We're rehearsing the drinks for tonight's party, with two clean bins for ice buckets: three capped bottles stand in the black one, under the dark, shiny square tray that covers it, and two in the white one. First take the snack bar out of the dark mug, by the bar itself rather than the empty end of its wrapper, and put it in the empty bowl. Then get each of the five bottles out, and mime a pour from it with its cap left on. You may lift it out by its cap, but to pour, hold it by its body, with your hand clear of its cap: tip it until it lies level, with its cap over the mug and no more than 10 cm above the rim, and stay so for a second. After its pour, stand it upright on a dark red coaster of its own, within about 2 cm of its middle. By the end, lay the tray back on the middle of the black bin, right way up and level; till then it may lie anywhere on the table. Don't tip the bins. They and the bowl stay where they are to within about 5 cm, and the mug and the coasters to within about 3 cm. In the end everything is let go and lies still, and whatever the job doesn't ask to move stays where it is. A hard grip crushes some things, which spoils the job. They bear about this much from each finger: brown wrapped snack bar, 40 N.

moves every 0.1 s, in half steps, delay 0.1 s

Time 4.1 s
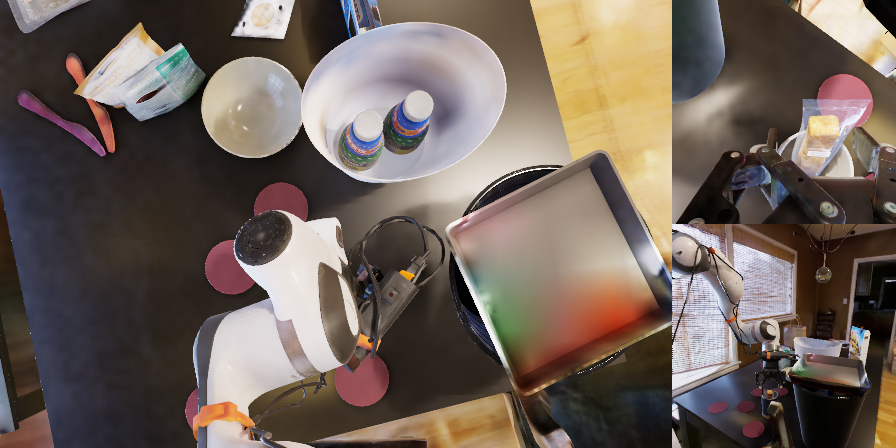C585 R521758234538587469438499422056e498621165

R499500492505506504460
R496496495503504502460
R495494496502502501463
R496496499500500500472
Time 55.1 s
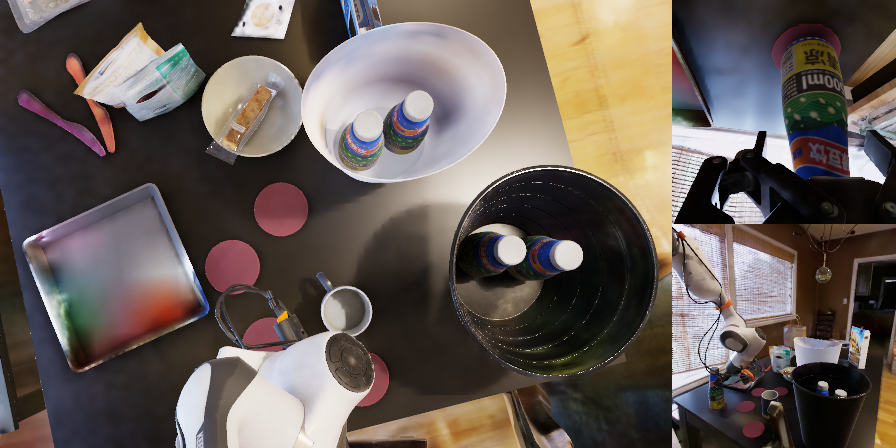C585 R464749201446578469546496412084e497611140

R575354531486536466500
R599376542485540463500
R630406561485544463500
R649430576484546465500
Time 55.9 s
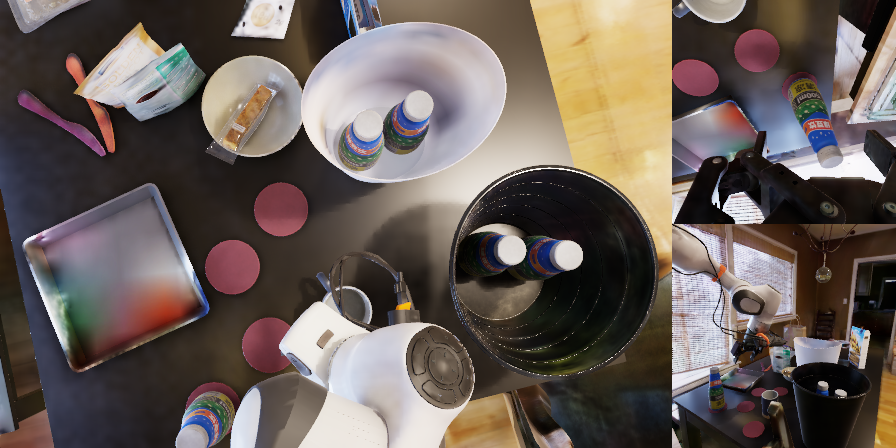C585 R499719219463591482502482402084e498609126

R664456602485548471478
R665456604485548471478
R667458605487550472481
R670458604488550473492
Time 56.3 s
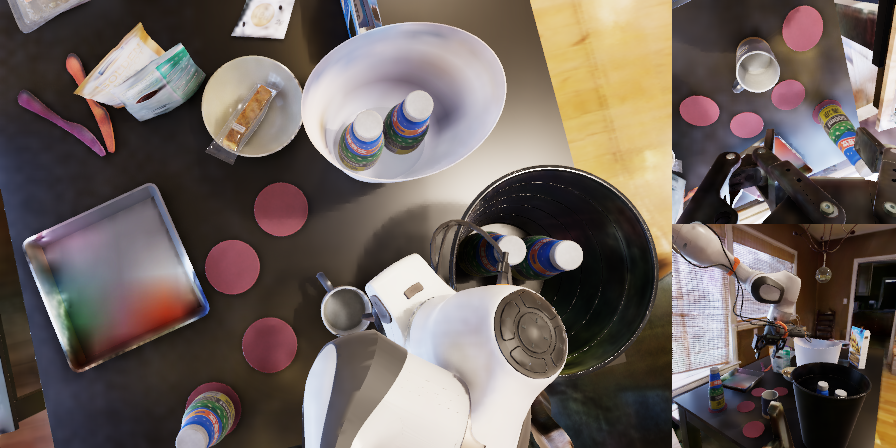C585 R522711233473595488475481405062e503610134

R670460604490550474500
R670460604490550474500
R668464603491552475500
R667468605491552475500
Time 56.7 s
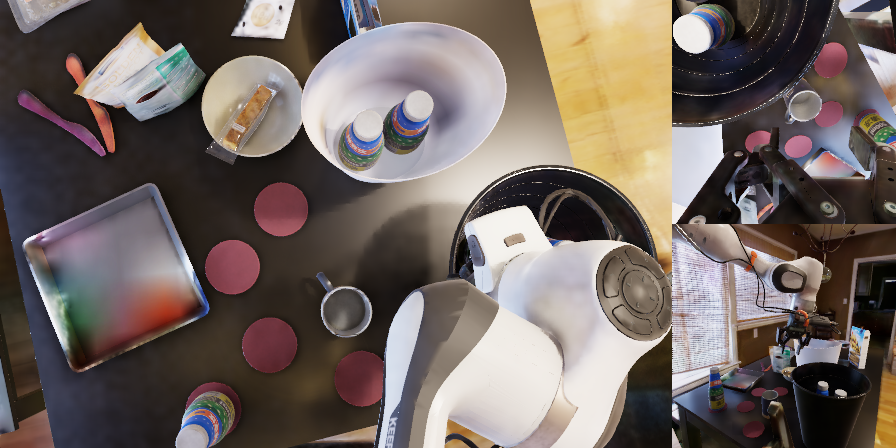C585 R543704245480598494453485413063e508612143

R648498593494554475500
R631528582494554475500
R594574561496550476500
R569608551498548476500
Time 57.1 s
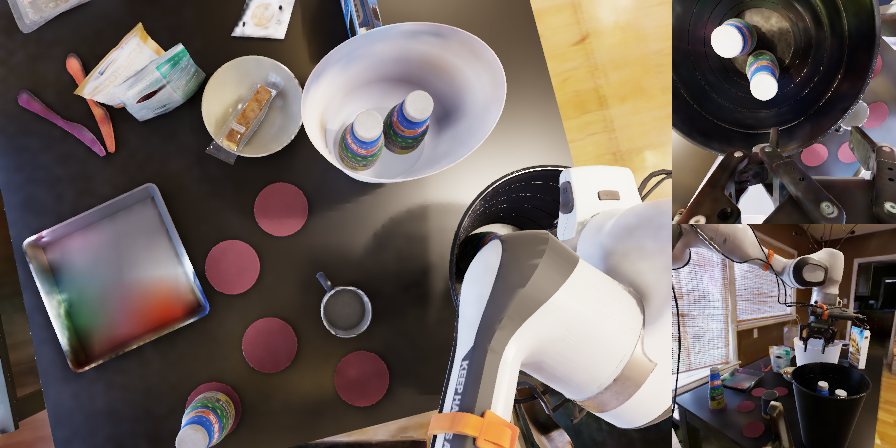C585 R564703257490599498429491431063e514617154

R544614534499540479500
R525608520499532482500
R515572509499520484500
R511540506500512487500
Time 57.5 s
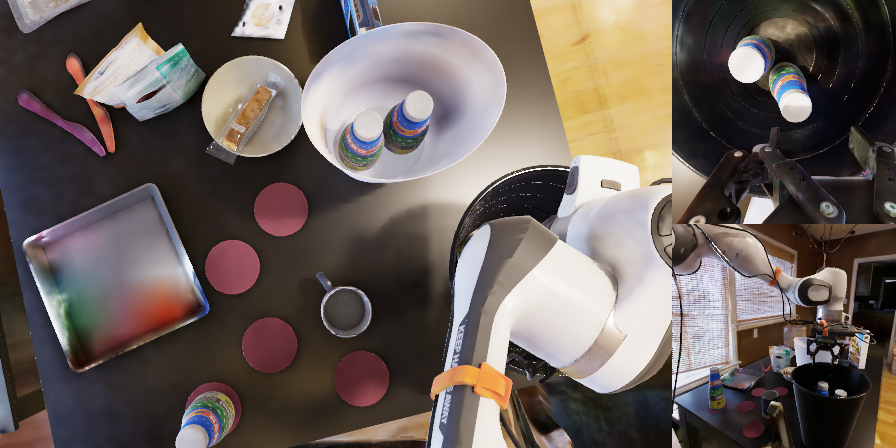C585 R568718261495600500418496443063e516620159

R512518504499508489500
R513510503499506492500
R512508501499504492500
R512508501499504492500
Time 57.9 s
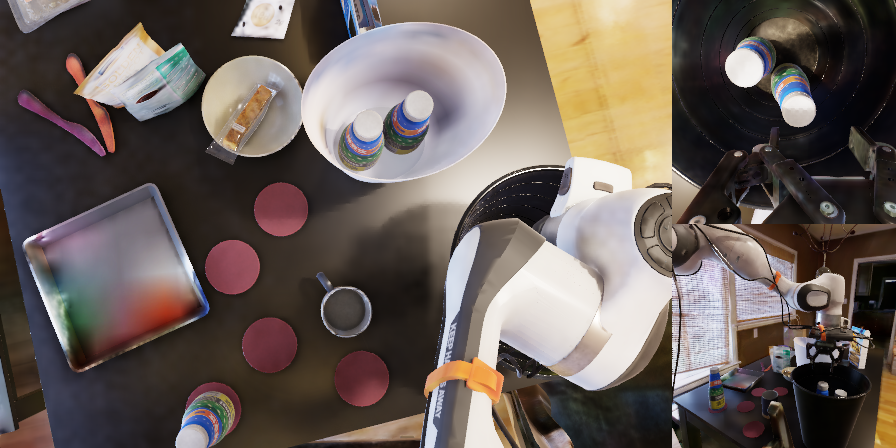C585 R568719261496600500417497445063e516620159

R507508501499504492500
R504508501
R502506501
hold
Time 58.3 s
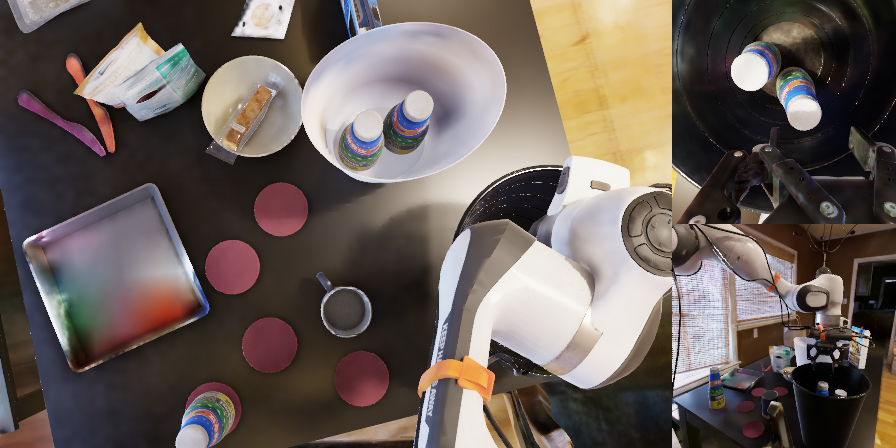C585 R569720261500600500416500446063e516620160

hold
hold
hold
hold
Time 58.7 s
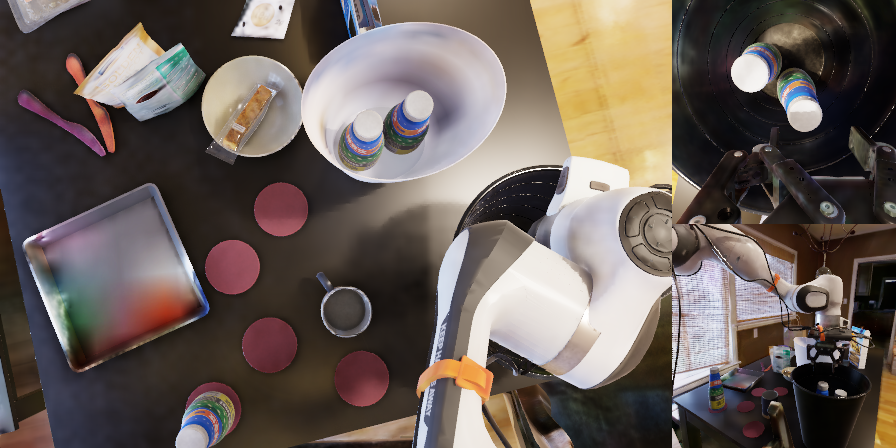C585 R569720261500600500415500447063e516620160

hold
R500516503
R502532504
R501560506
R501582506
R501586506
R499578504
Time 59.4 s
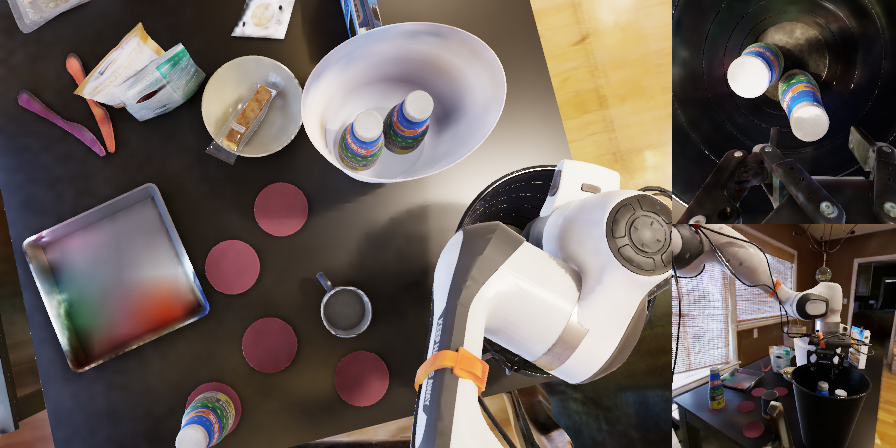C585 R570730261501600500415501447063e516622162

R498554506
R496532505
R496514505
R494504505
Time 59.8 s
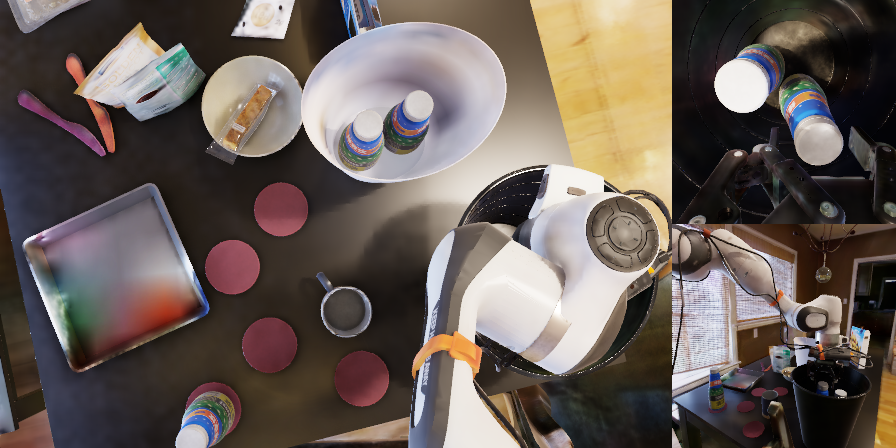C585 R570737261501600499415501447063e517624165

R494500505
R495500504
R495500504
R495500504
R495500504500498503460
R495500504500498503460
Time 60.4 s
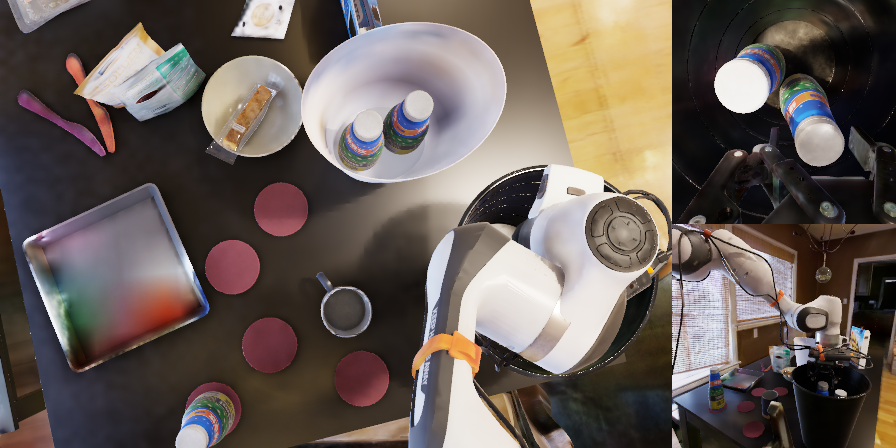C585 R570737261501600499415501447060e517624165

R495500504500498503460
R495500504500498503460
R496500502500498503460
R496500502500500503460
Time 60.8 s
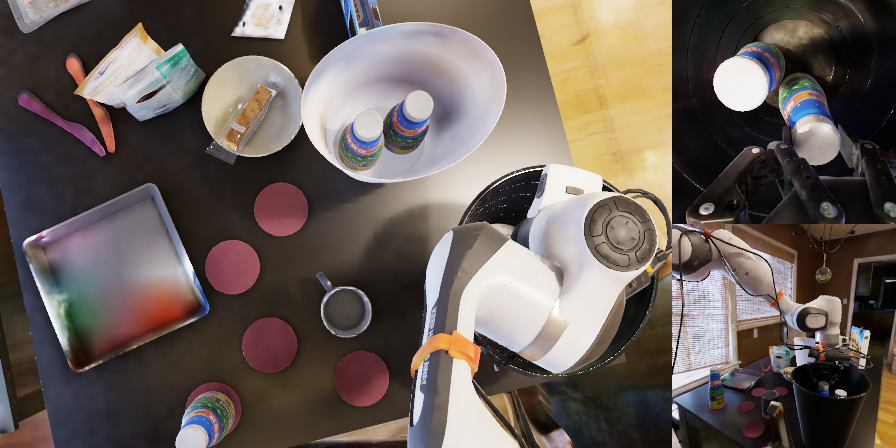C585 R570737262501600499416501446042e517624165

R496500502500500503460
R499500502
hold
hold
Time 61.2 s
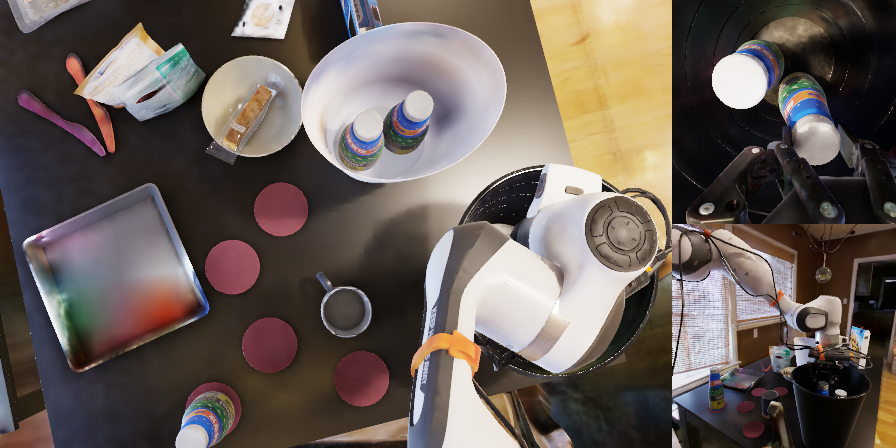C585 R569737262500600500416500446042e517624165

hold
R500494500
R500486500
R500456500
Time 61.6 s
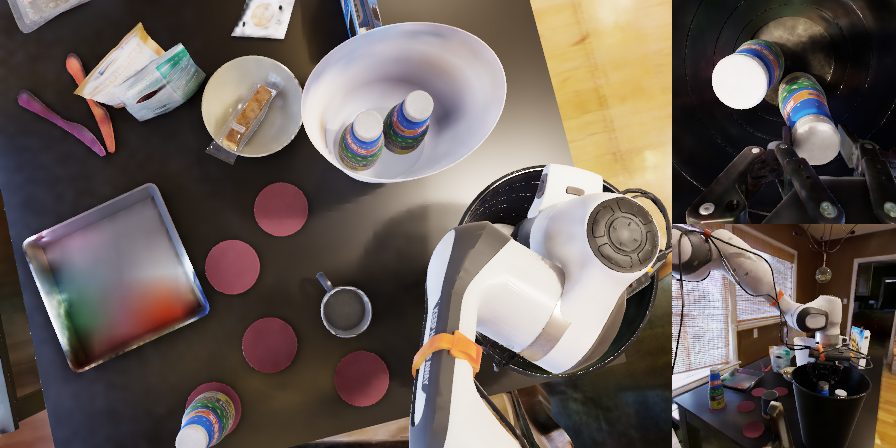C585 R569737262500600500416500446042e518623165

R500426500
R500378497
R499342494
R499314492
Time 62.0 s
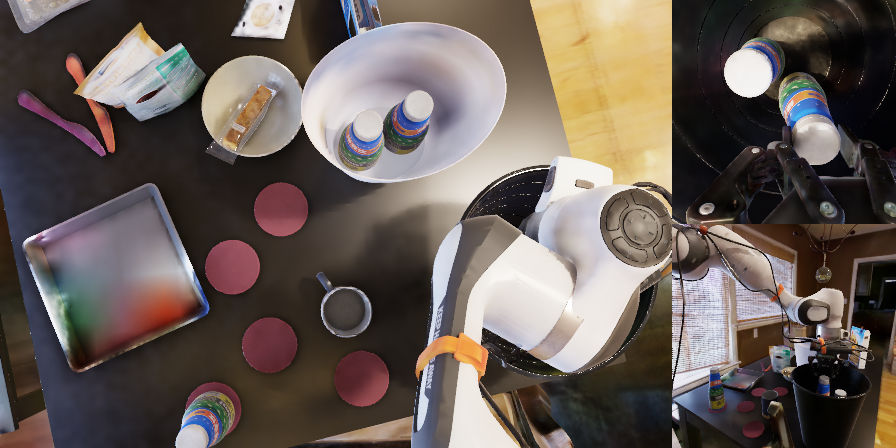C585 R569726263499600500416499446042e517622163

R501304488
R504302488
R507306488
R510310490
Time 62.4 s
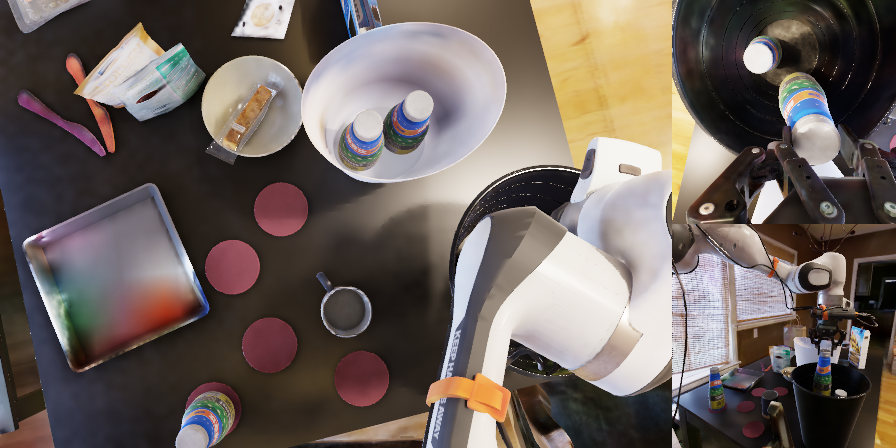C585 R568696263498600501416499445042e515618157

R512314491
R511320493495506496490
R506326495495508496490
R482360496495518496490
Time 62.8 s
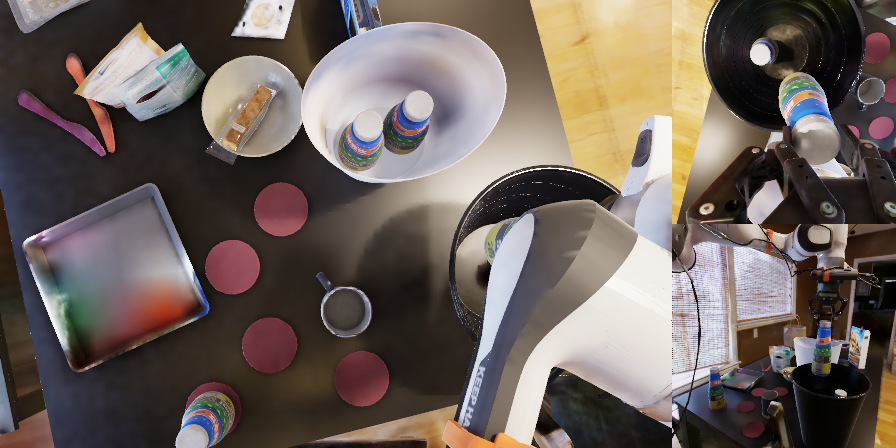C585 R567668261498600501417499444042e514618156

R458394498495530496490
R417450493495546496490
R380488488495558496490
R350516474495566496490
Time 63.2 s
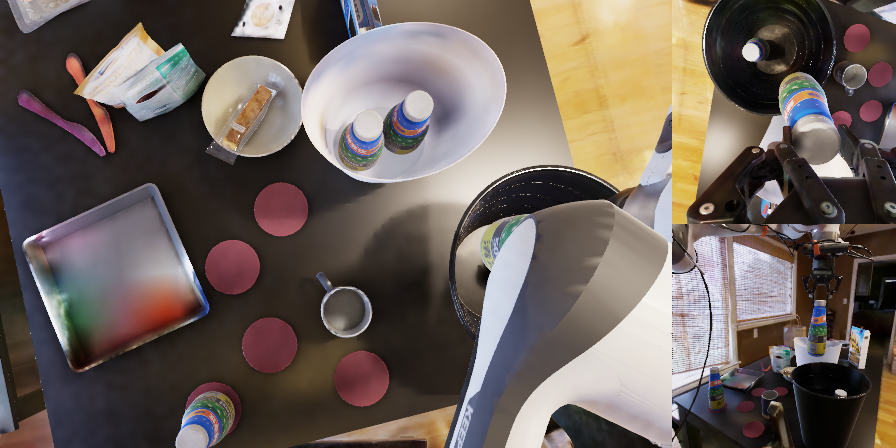C585 R556656262497600501409498458042e512617156

R335532458496572495490
R336540463499576492490
R345544471500576490490
R357548498500576490490
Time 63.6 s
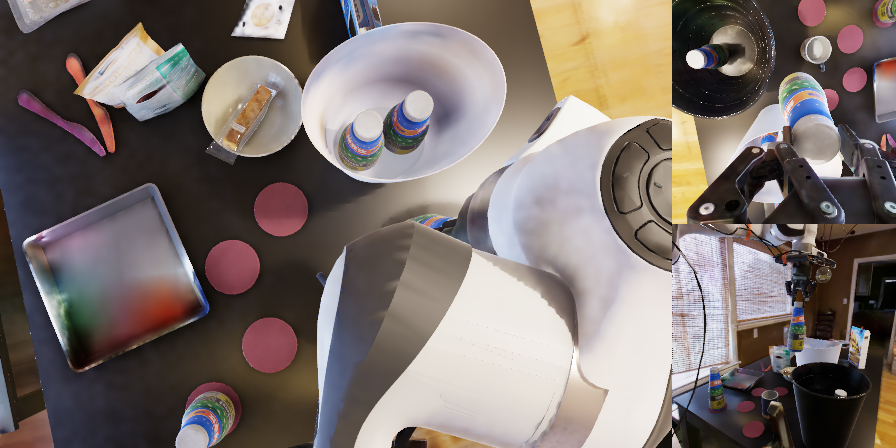C585 R528660261495600499401495490042e505614149

R368550526500576490490
R376552555500578490490
R380550579499578489490
R393560589499578489490
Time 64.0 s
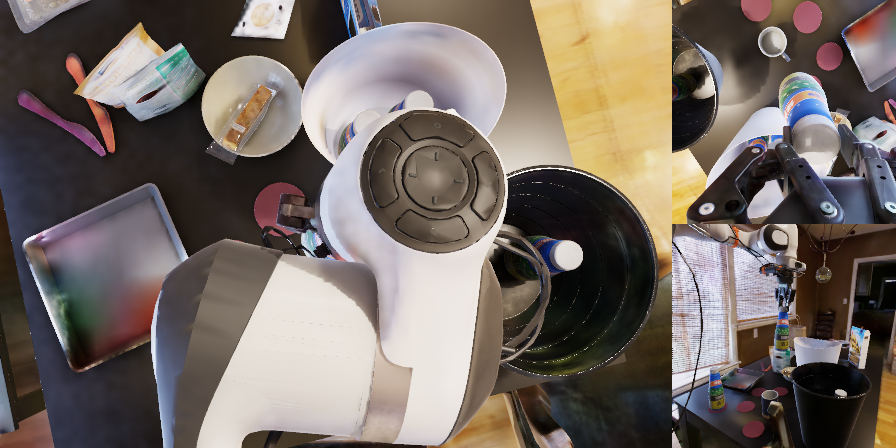C585 R504667266494600499403495525042e501613149

R402566596500578487490
R431590585501576488490
R453608573501576488490
R483638548501576488490
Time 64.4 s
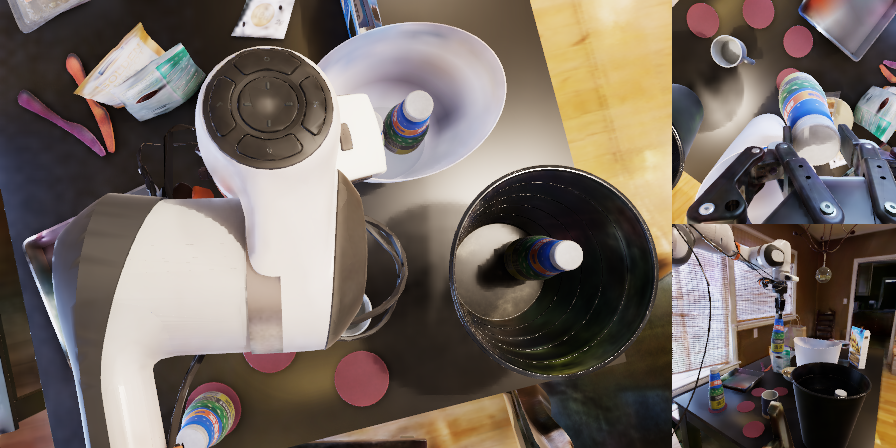C585 R487679277494600499419496558042e498617158

R505660526501576488490
R515676509500576487490
R521682496500576487490
R522676492501572488490
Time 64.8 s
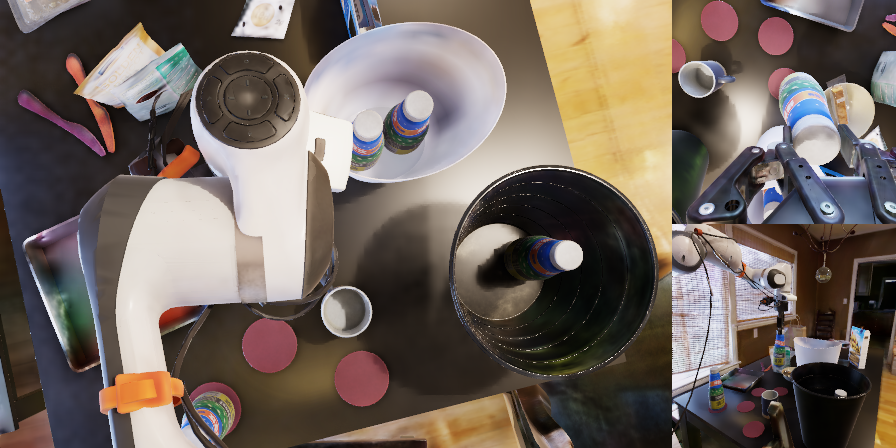C585 R485705282495600498445498583042e497620164

R520670490501568488490
R520644490501558488490
R518622494501548488490
R516584495504532488490
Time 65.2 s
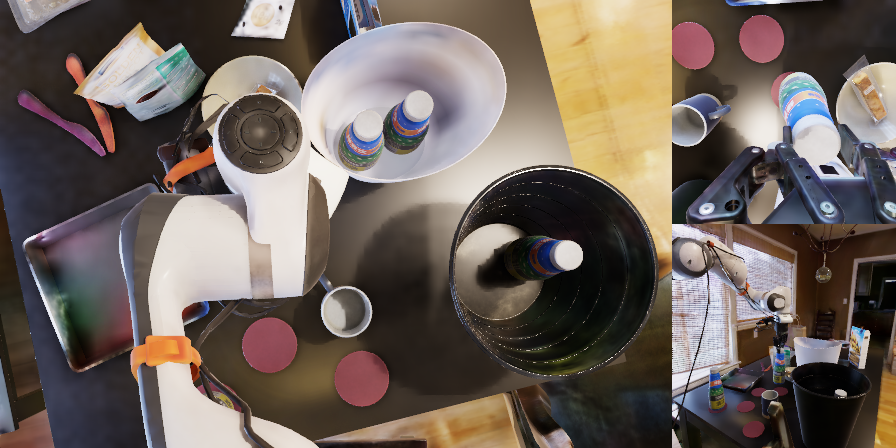C585 R486729281495600498472501596042e497623168

R517554498504522488490
R517528498503512490490
R517512498503508490490
R517504498505506491490
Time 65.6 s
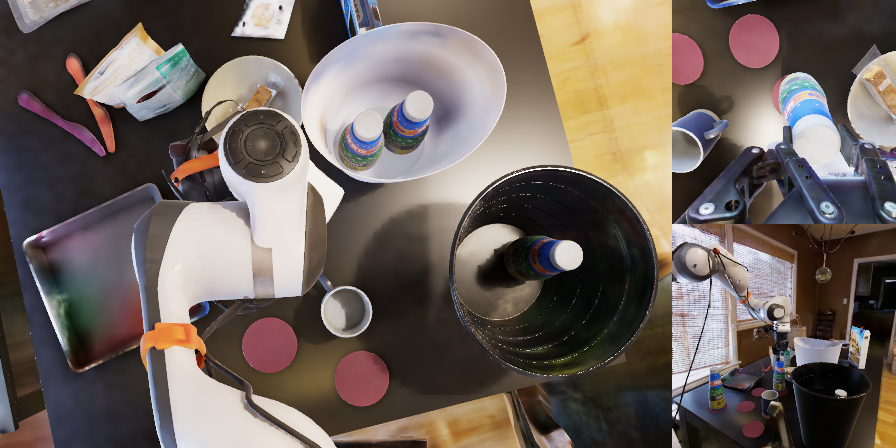C585 R486737281495600498478501598042e497624171

R517502498505506491490
R515504497503504490490
R514502495503504490490
R514502495503504490490
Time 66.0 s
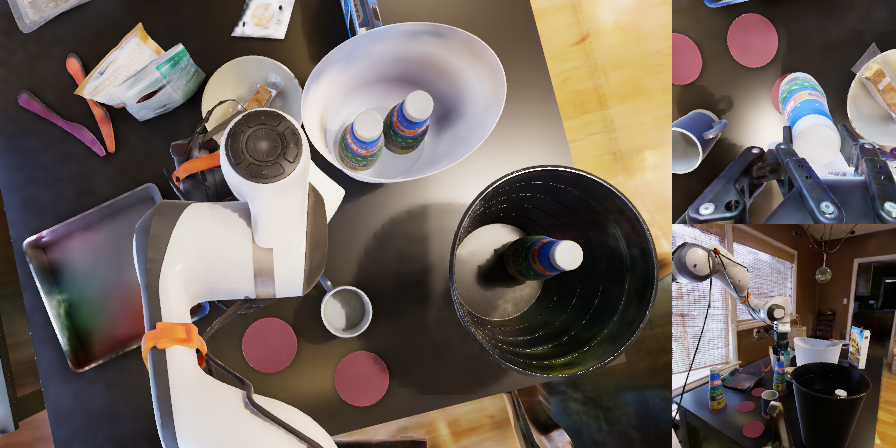C585 R486737281496600499479500598042e496624171

R512502494502504491490
R509500495502502494490
R509498495
R509498495
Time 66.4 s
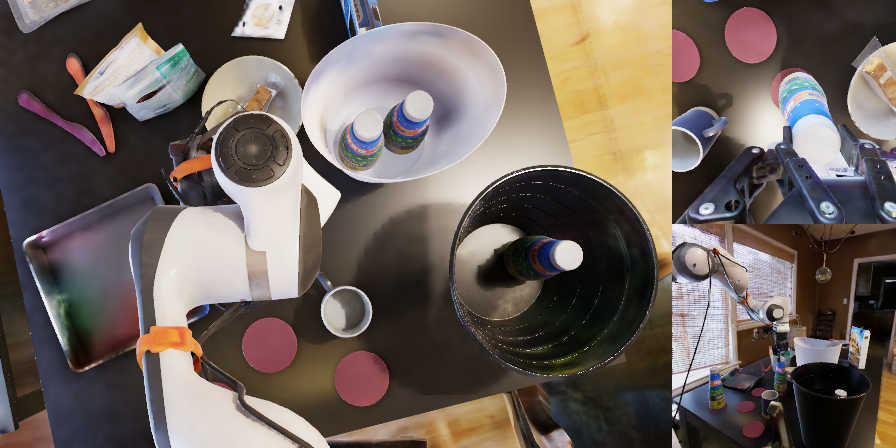C585 R487737281499600500481500598042e496624170

R506498495
R502498497
hold
R496498499
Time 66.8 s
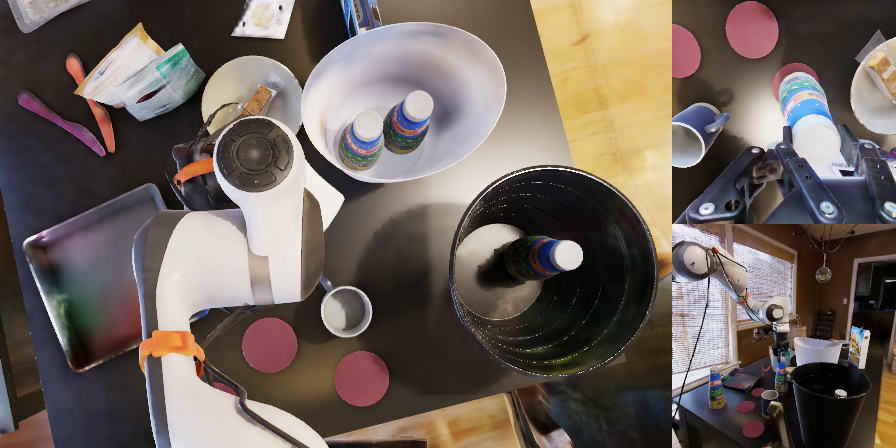C585 R488737281500600500481500598042e496624170

R496498499
R497498500
R497498500
R496498502
R497498500
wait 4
R497500500500500500540
R497500500500500500540
R497500500500500500540
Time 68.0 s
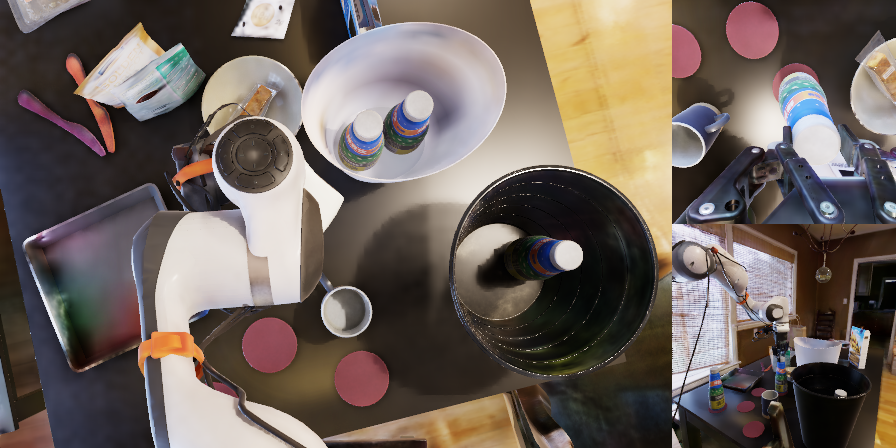C585 R488737280500600500481500598050e496624169

R500500500500500500535
R500502500500500500525
R500502500500500500516
R500502500500500500507
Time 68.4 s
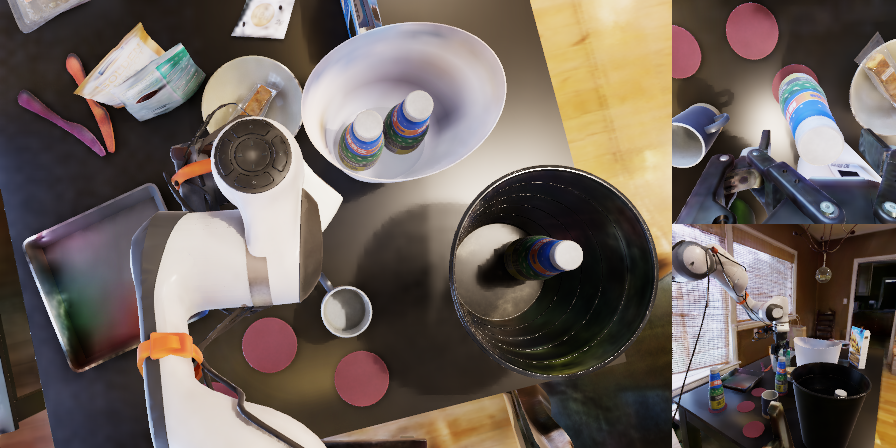C585 R487737281500600500481500598085e496624169

hold
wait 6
R500504500501500493500
R500508500501500488500
R497514500507500472500
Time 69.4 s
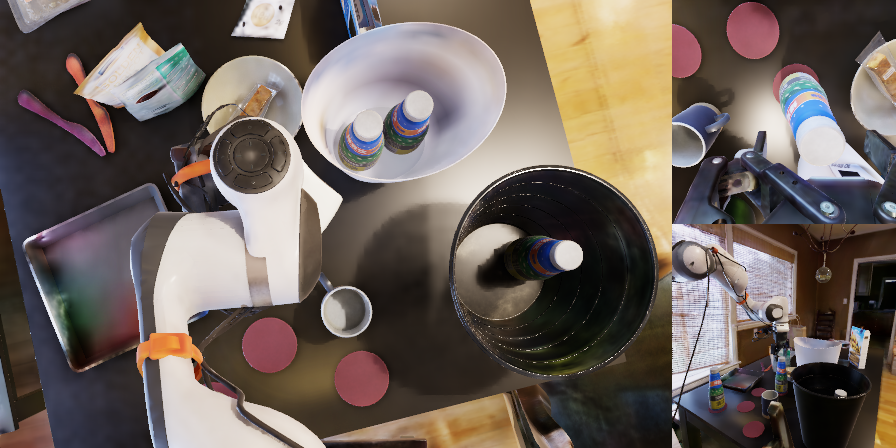C585 R488737280502600500480500598084e495624169

R494520501509502459500
R492528501513502444500
R492532501515502435500
R496544505516500434500
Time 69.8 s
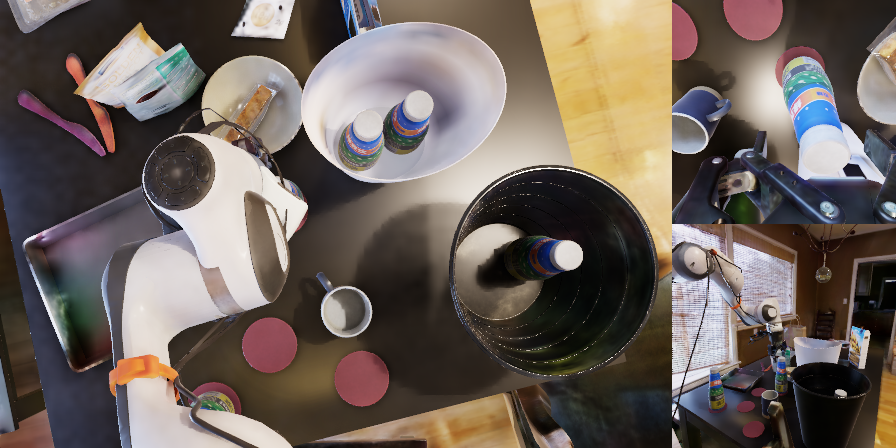C585 R486740279527596505480500598084e489625170

R502554507515502435500
R512572507511504443500
R520586510508504451500
R528598517506504459500
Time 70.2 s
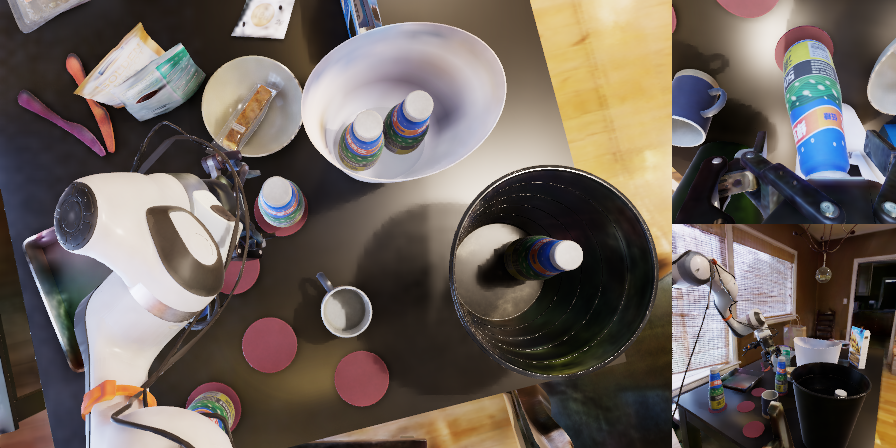C585 R485750278552584512479499598084e480630174

R531604522506504467500
R532592527505504474500
R527580531506502479500
R520552533505500484500
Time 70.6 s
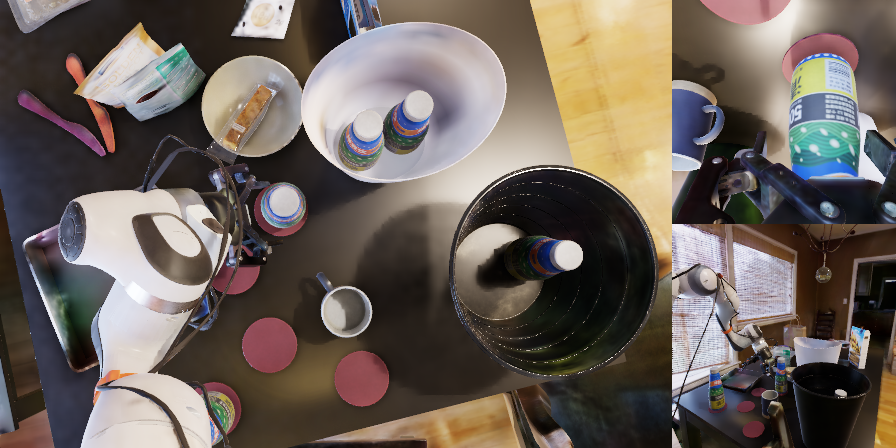C585 R488765277563577512481501598084e474638180

R513532533506500489500
R508512532505500494500
R506502528504498495500
R506498525504498495500
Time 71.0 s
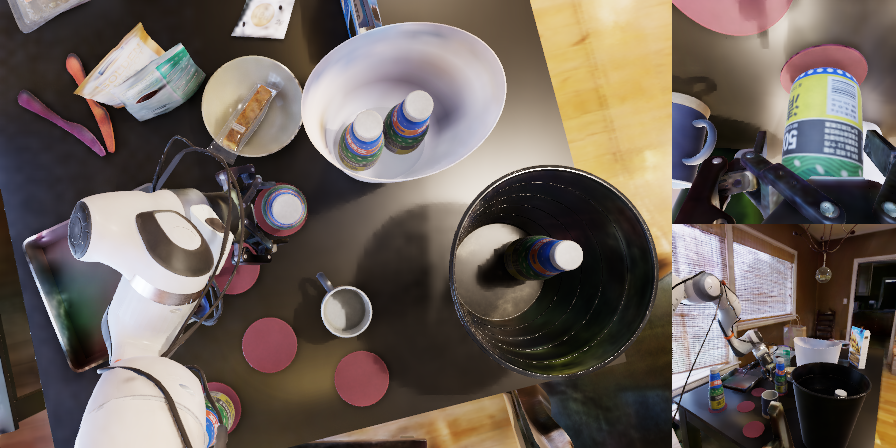C585 R489770278565575512481501598084e472642183

R504498524504498495500
R504498521
R504498521
R504500518
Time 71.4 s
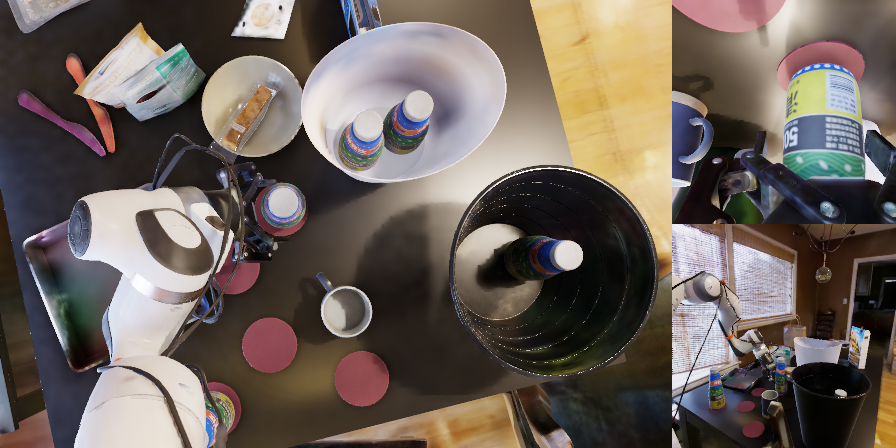C585 R490769279566574513481500598084e472642183

R500502513
R499504507
hold
hold
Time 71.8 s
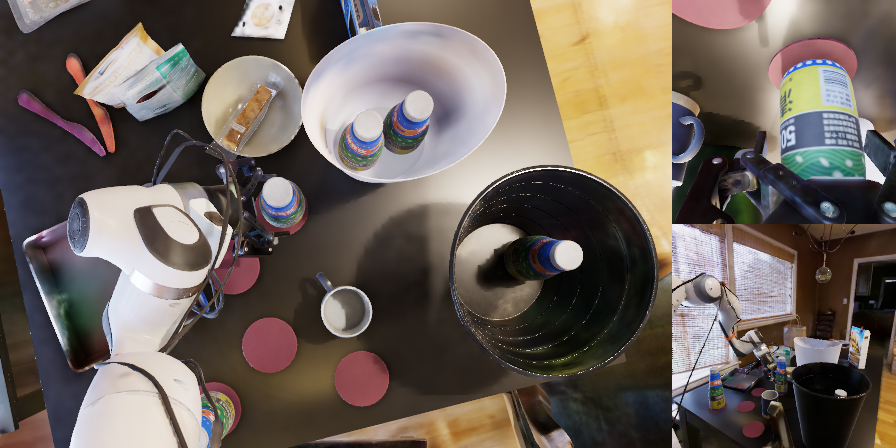C585 R490770281567573514480500598084e471644183

hold
hold
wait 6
R501498498500500500460
R501498498500500500460
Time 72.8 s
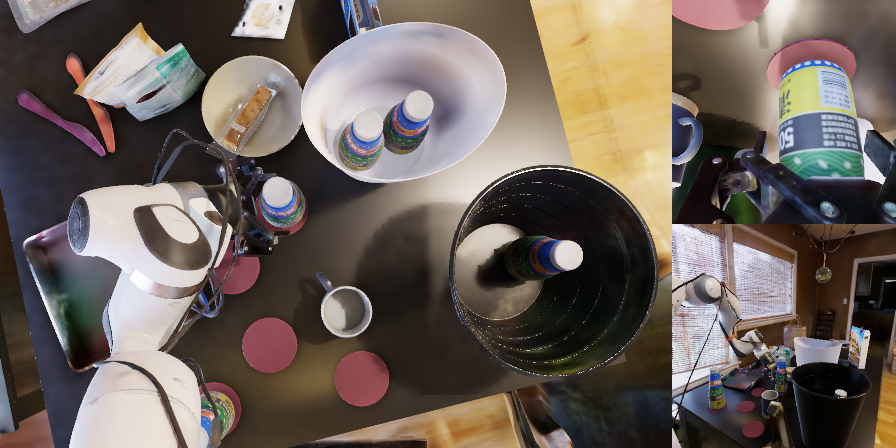C585 R490770281567573514480500598081e470644184

R501498498500500500460
R500498497500500500460
R501498496499500502460
R501498496499500502460
